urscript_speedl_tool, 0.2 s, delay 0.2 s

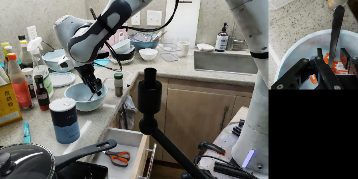R -173 464 832, 23 95 21, 71 -2 -70, 37. Camera 523, 0 48 88, 100 0 0

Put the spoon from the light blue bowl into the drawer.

speedl(in_tool([0.001, 0.000, -0.002, 0.00, 0.00, 0.00]), a=5)
rq_move(147)
